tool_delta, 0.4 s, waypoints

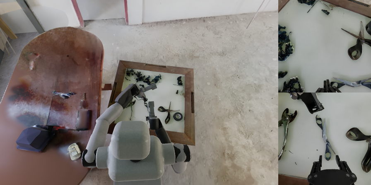R 103 1263 450, -1 88 47, 100 0 3, 41. L 71 1270 623, 39 91 14, 34 0 -94, 0. Camera 1314, 0 88 48, 100 0 0

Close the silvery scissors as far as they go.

R495500513501500499495 L495499511
